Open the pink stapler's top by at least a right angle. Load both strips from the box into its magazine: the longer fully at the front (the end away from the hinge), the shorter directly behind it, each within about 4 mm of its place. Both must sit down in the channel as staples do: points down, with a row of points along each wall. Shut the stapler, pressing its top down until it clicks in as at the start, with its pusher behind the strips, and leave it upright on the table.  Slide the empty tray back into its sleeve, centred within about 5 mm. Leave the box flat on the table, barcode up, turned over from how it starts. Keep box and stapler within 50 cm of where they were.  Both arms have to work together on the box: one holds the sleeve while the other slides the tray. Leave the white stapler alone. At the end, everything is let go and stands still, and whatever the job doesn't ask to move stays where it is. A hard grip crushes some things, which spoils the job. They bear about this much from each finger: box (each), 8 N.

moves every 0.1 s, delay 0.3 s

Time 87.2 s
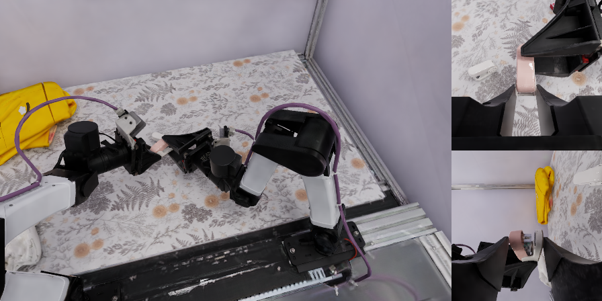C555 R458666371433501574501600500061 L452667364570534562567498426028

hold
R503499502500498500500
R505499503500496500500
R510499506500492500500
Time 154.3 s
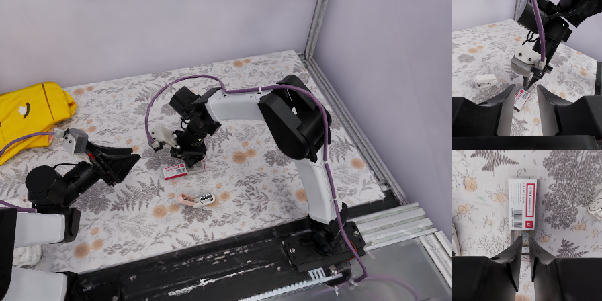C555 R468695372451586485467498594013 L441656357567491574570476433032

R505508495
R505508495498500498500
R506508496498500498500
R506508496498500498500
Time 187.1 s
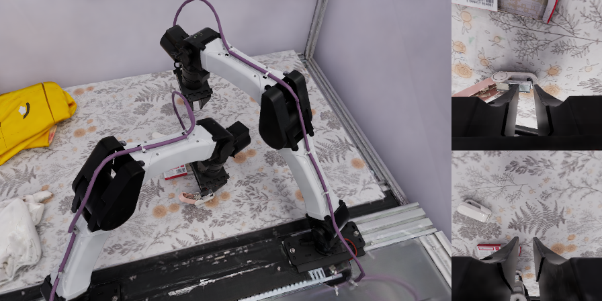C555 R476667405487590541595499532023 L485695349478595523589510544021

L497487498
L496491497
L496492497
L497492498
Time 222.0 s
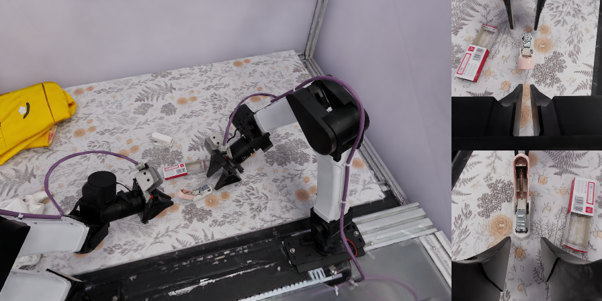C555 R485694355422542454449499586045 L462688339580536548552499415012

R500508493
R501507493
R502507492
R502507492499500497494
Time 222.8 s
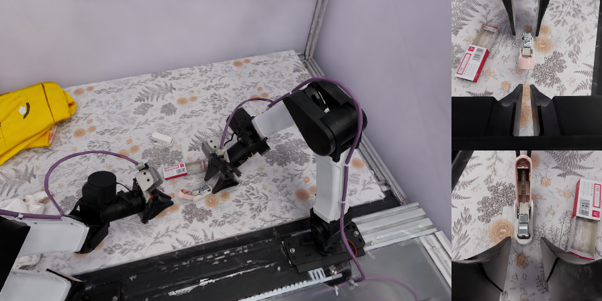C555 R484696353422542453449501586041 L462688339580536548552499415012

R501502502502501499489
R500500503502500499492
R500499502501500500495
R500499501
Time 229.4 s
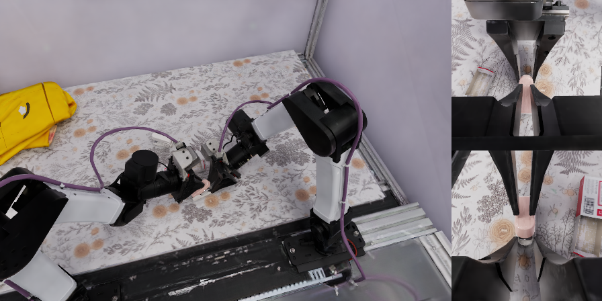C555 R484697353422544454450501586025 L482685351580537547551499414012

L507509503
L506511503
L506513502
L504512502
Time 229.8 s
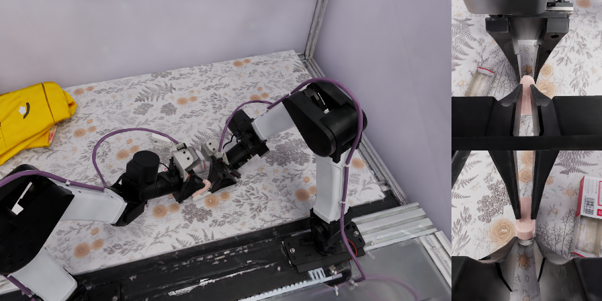C555 R484697353422544454450501586025 L483686352580537548551499414012

L504510501
L504508500
L505507499
L505507499
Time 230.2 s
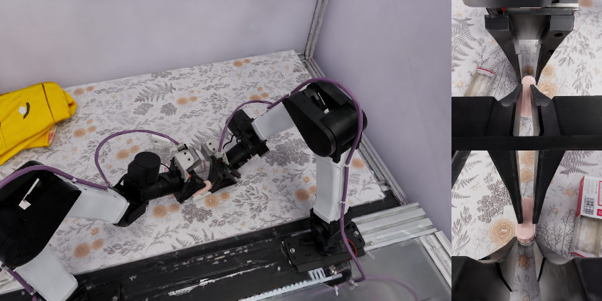C555 R484697353422544454450501586025 L483688353580536548552500414012

L504507500
L503507499
L503507499
L502505498
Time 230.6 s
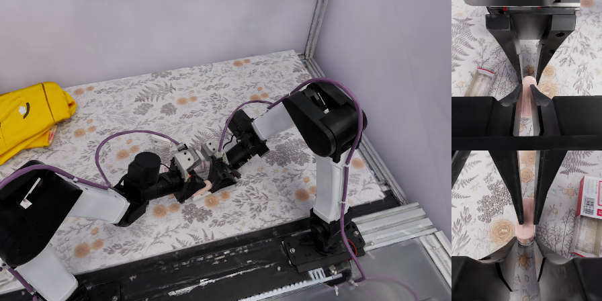C555 R484697353422544454450501586025 L483688353580535549552500414012

L501504498
L500503498
L500503498
L500503498
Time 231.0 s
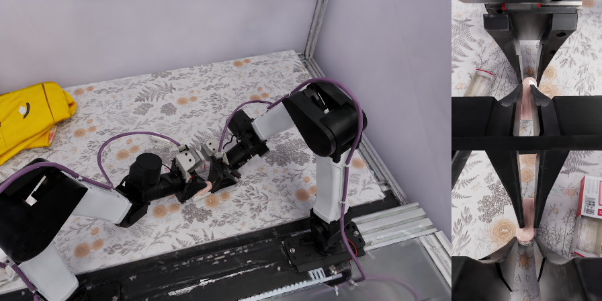C555 R484697353423544454450501586025 L484688353580535549552500414012

L500503499
L500503498
L500503498
L500502498
L500502498
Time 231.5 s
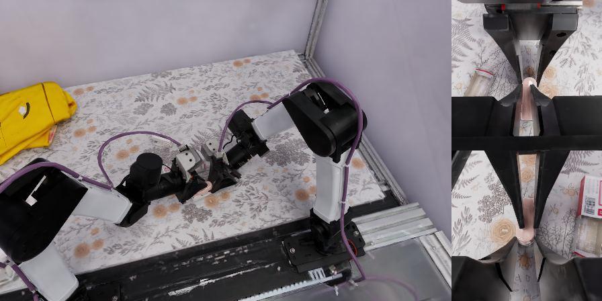C555 R484697353423544454450501586025 L484689353580536548552500414012

L500502498
L500502499
L499502499
L499502499
L499502499
L499502499
L499502499
L499502499
L499502499
L499502499
hold
L498497499
L497493498
L495487496
L492479495
L493479497
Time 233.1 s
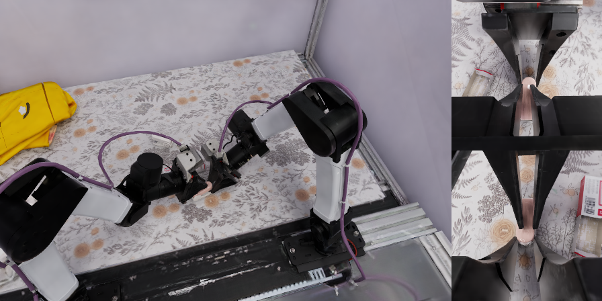C555 R484697353423544454449501586025 L484689353580537548552499414012

L496484498
L498487501504500498500
L499485503505500497500
L499485503505500497500
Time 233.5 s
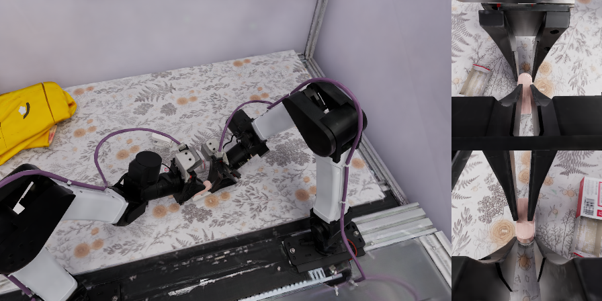C555 R484697353422543454449501586025 L483688351579540546551497414012

L499485503505500497500
L499485503505500497500
L500485505505500497500
L501486506505500497500
L502489506504500497500
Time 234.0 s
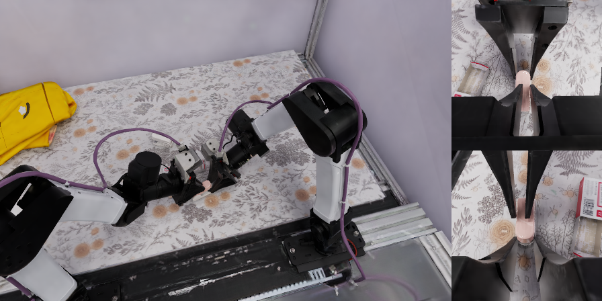C555 R484697353422543454449501586025 L482688350579541545551497414012

L502492505504500498500
L503493504503500498500
L502495504503500499500
L501497503
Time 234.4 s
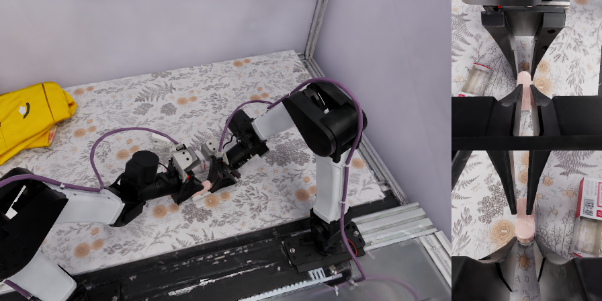C555 R484697353422543454449501586025 L482686350580539546551498414012

L501498502
hold
hold
hold
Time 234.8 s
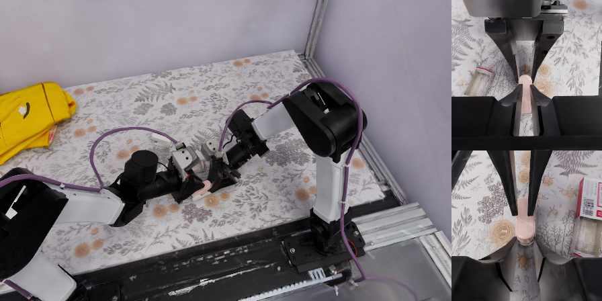C555 R484697353422543454449501586025 L482684351580536547551499414012

R501501500500500499514 L488493497
L477487494500501500500
R501501500500500499520 L465484500499503501507
R502501500500500499510 L460489504497506503507
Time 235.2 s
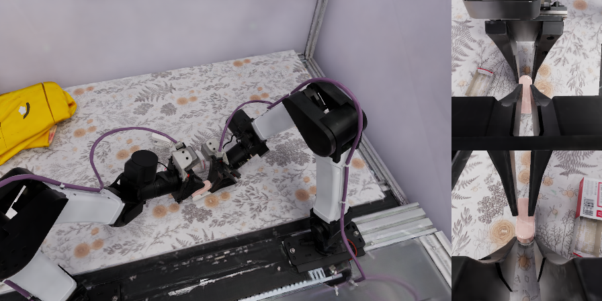C555 R484697353422543454449501586026 L482684351580536547551499414012

R502502499500500499507 L471503501494507504505
R502500500 L474510502492510505516
R503499500 L474508502493512504516
R503499501 L477507503494511503511
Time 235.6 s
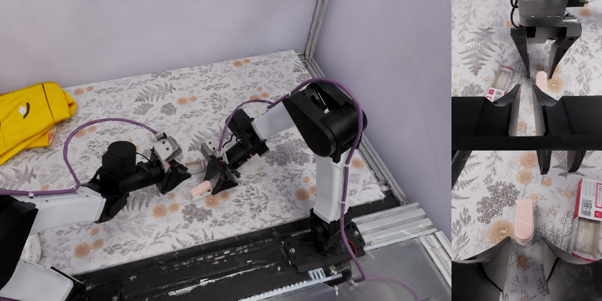C555 R484696353422543454449500586045 L470676356580534550553502415018

R507492503 L472510506494510503517
R510485506 L473516503492512503516
R511485507 L477516501491511502511
R510480517499505499494 L477523501492511502508
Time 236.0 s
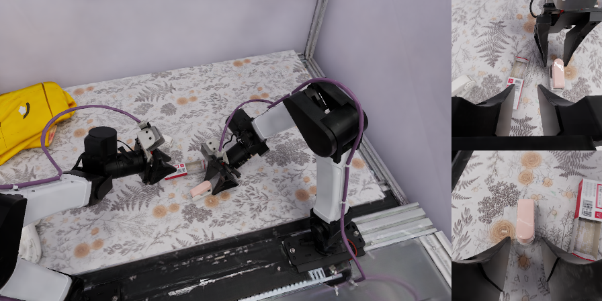C555 R484696353423543454449500586046 L461674360582535546547504412038

R508478523497508499494 L482530496492512502507
R506483520497508499495 L489529493492511501506
R503489526497509499488 L492535492492510501500
R502497526495509499494 L497535491493510500500
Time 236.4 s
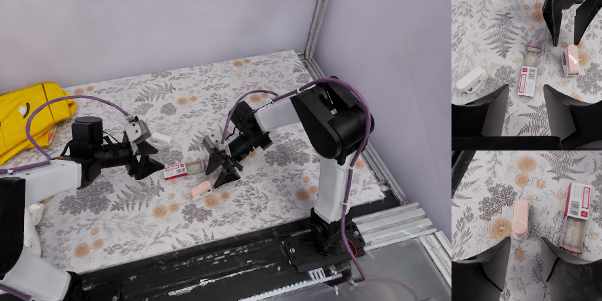C555 R486689358421543456450498587041 L452677365583538540541505409056

R501501529495510498488 L499536493493509499500
R502506524494509498488 L499530493493507499500
R502513518493508498494 L500518492494505498500
R501516516494507498488 L503508492495504498500
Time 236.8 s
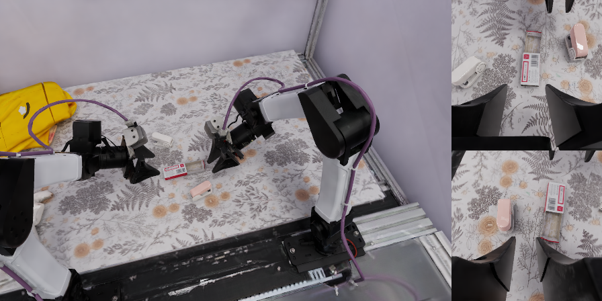C555 R485684366417543463457494590032 L449686366585542533535503406056

R500516517495507499488 L503504492495503497500
R500515518497507499489 L503505492494503497500
R500513517497506500492 L503505492494503497500
R501513516498506499494 L503505492494502497500
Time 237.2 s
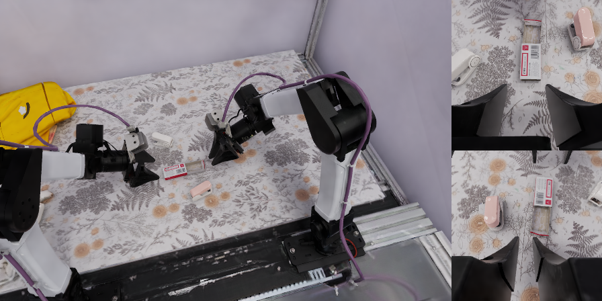C555 R485686370416542466461498592014 L448690366585542531533504406056

R501514515497506499495 L503506492494502498500
R501513515497506499500 L502506493495501499500
R502513514497505499500 L501504495496501499500
R502512511497504499500 L501501498
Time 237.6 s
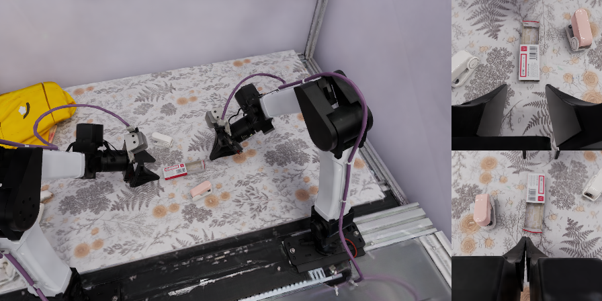C555 R485687373415542469465498594000 L449690365586541529531502405056

R502511509498504499500
R502510507498503499500
R502510506498503499500
R503510505497503498500
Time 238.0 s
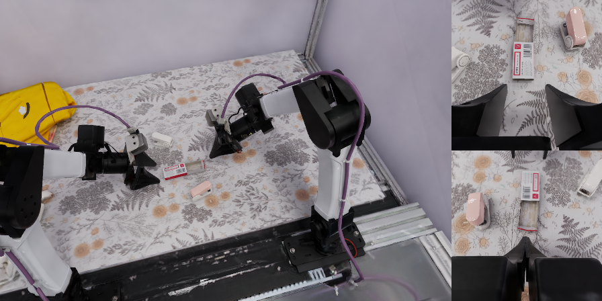C555 R485688375414541470466498594000 L449691363587542527531497405056

R503509504497503498500
R502507502498502499500
R501504501
R501502500
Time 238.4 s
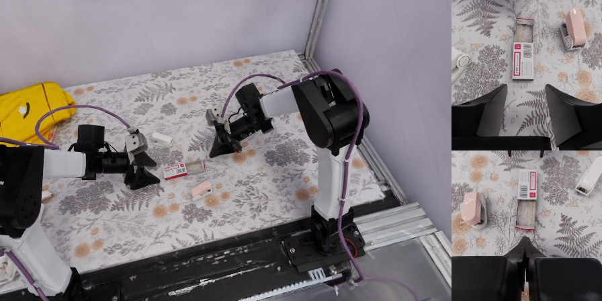C555 R485689376414541471468500595000 L449691363587542527531497405056

R502502499
R502503498
R502503498
R501503497
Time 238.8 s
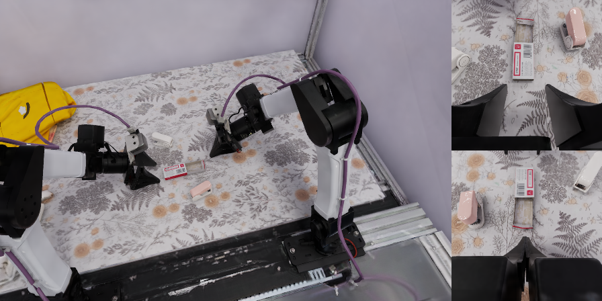C555 R485690377413541472469500595000 L449691363587542527531497405056

R501502497
R501502497
R501502498
R501501498
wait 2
R499506499 L505505503
R498510500 L509509505
R497511500 L510509505
R496511501 L510511504
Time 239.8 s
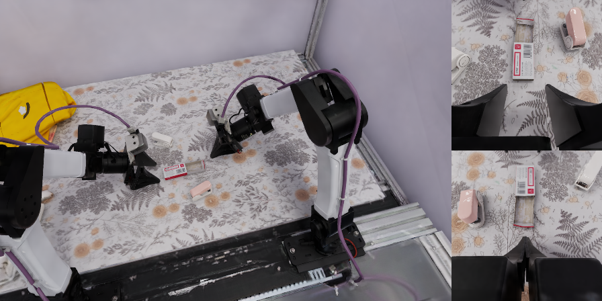C555 R485690376413542472469501595000 L449691364587541527530498405056

R495508502 L510510504
R494506503 L509511504
R495507502 L508512504498498502500
R495505501 L506510503498498502500
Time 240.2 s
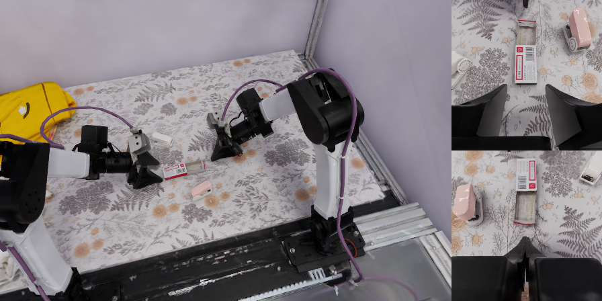C555 R485694376414542472470502595000 L451693365588540527529499404056

R496502500 L505509504498498502500
R496500500 L506509504498497502500
R496499500 L506510504498497502500
R496499500 L505509503498498502495
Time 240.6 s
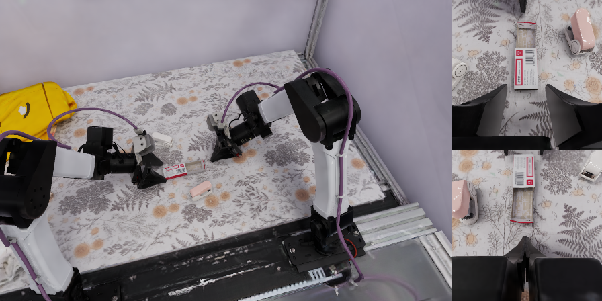C555 R485696377414542472470501595000 L453694366588540526529499404056

R496499499 L503507502498498501495
R497499500 L501506502498498501495
R498499499 L501505502499498501495
R498500499 L501505501498498502495
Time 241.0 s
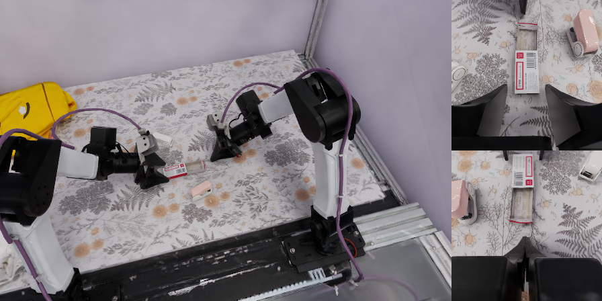C555 R485696377413542472470501595000 L455696367588540526529499404053

L501505501498498502500
L501505500498498502500
L501504500
L500502500
